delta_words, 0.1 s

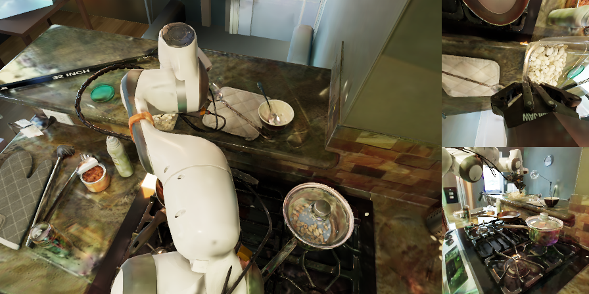R -123 632 650, -12 91 39, -98 -18 11, 3. Camera 896, 1 80 60, 100 -1 0

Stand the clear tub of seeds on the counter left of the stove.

R left 2 up 7 near 5 tipaway 0 close 3
